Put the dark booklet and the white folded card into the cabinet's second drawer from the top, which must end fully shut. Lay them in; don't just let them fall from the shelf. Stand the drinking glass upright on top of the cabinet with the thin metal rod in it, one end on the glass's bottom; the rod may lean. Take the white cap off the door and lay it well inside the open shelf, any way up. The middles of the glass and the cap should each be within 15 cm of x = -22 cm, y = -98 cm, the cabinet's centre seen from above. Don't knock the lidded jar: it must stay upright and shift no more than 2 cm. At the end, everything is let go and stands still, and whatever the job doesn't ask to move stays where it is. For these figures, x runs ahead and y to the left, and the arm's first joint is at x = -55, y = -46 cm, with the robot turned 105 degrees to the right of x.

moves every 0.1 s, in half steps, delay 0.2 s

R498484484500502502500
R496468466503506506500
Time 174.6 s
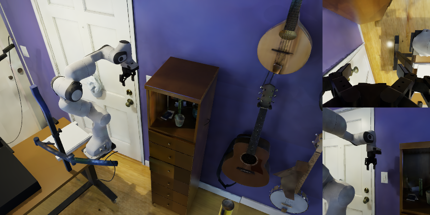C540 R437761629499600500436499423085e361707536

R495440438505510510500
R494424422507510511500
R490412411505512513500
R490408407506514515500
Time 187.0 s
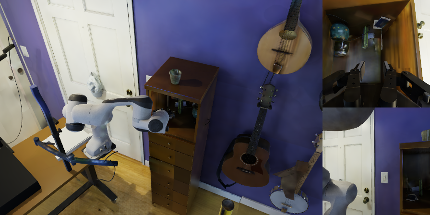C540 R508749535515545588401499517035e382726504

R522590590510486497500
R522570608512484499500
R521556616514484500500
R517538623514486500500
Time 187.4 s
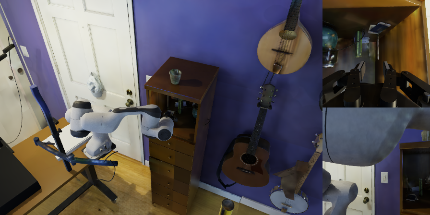C540 R511769551505538592400499506035e389733499

R515532623512488499500
R513524615512488499500
R513522605512488499500
R515520583510490499500
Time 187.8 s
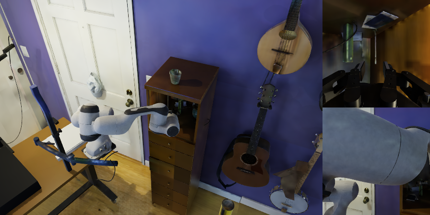C540 R514777577495530595400499495035e400738497

R511516567508494499500
R507508546506496499500
R504506534506496499500
R502504516
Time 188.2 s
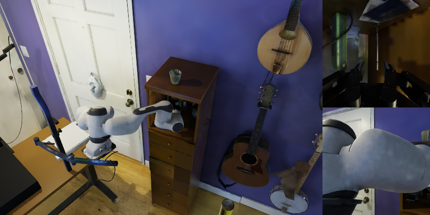C540 R517781593489524596401500488035e411742498

R503500506
R502496498
hold
hold
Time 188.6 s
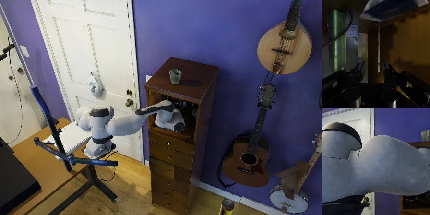C540 R517782596488523597401500487035e413744498

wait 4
R490504517
R484508536
R482512552
R484512554
R489512549
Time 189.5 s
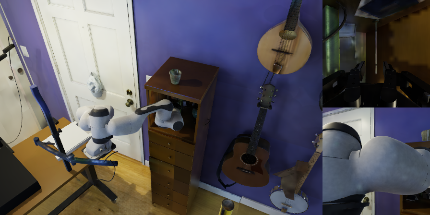C540 R515783601487522597401500486035e413744498

R495512549
R498510538
R499508532
R500504514500502502465
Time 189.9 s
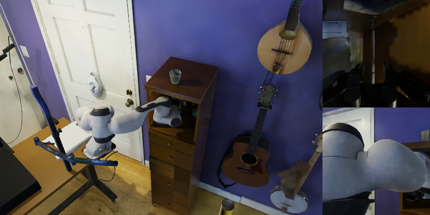C540 R512785611487522597401500487035e415743499

R502502504500502502465
R502500498500500500469
R502500498500500500478
R502502500500500500488
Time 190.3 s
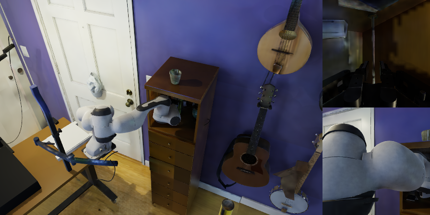C540 R512786614487522597401499487017e417744500

R502502500500500500494
R502502500500500500494
R500502500498500500494
R502492486
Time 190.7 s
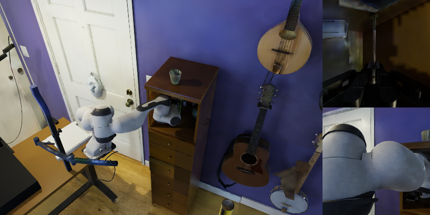C540 R512786614487522597401499487006e417744500

R505484473
R503472453
R500470444498502500494
R491474433496506500494
R484480425494510501494
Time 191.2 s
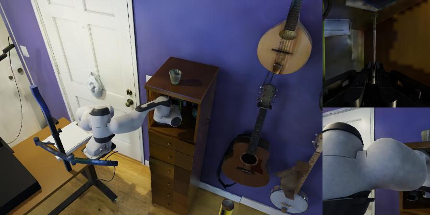C540 R513782608488523597401499488006e413743499

R477482414494512503494
R474482408494512503494
R473478396492512503494
R472476390490514503494
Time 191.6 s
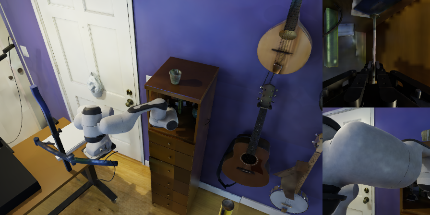C540 R511778591495526597400498495006e401739497

R471474378490516503494
R468474375490518503494
R470466374492516503494
R471456378492516501494
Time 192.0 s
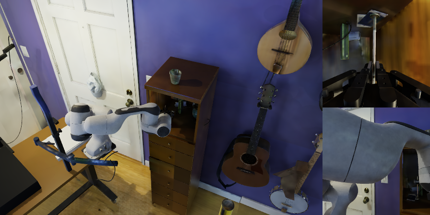C540 R506774567505531595400496507006e384736497

R478430394494514501494
R482410407494512501494
R487384437498508500494
R495374456500506500494
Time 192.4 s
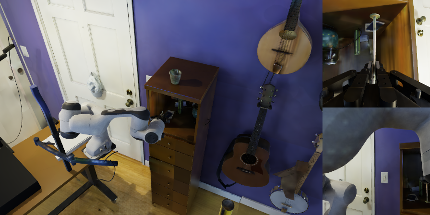C540 R501763542517536592402497519006e372734499

R499368476504504500494
R500368482504504500494
R502364486506502497494
R502364486504502498494
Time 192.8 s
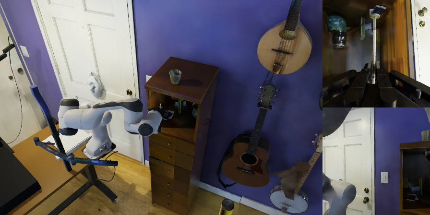C540 R500737533522535591403497524006e371730502

R502362486506502497494
R500362486
R501362488504502500494
R505362487504502498494
